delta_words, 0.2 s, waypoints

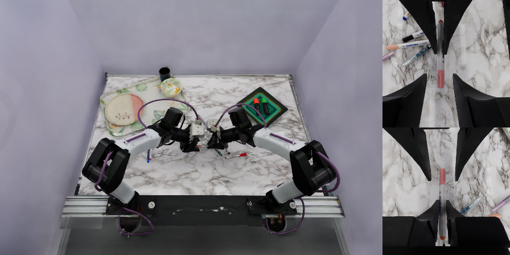R 90 865 407, -85 52 -1, 1 2 100, 12. L 39 864 409, 86 51 0, 1 -2 -100, 44. Camera 966, 1 87 50, 100 -1 0

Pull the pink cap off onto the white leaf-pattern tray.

R right 0 tipaway 0 close 12 L tipaway 0 close 44
